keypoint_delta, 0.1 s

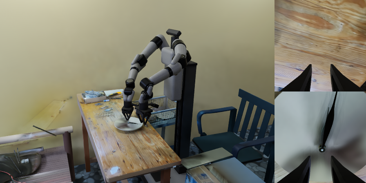R -65 773 1571, 0 100 1, -23 1 -97, 30. L 38 697 1361, 0 100 -2, 61 -1 -79, 28. Camera 839, 0 34 94, 100 0 0

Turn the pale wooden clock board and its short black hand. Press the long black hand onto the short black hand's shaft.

R511464515500501504498500495 L500500500503500496497500504
